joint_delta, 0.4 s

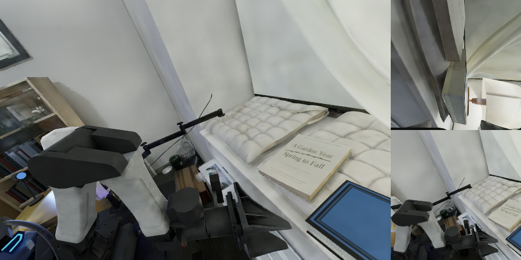R joints -12 132 37 86 -1 -89, 460 -134 94, 97 -17 -15, 15 -5 99, 73. Camera 392 -276 446, -1 90 -43, 91 -17 -37

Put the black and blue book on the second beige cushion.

R488520532485476489501
